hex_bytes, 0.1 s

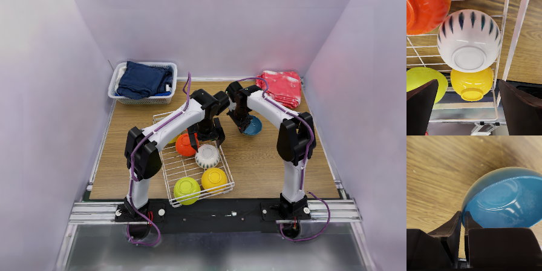R 187 784 477, 1 99 13, 84 -8 53, 6. L 19 706 348, 2 100 1, 97 -2 23, 83. Camera 855, 0 87 49, 100 0 0

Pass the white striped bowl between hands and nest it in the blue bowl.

800800800800800800FFF800800800800800800043
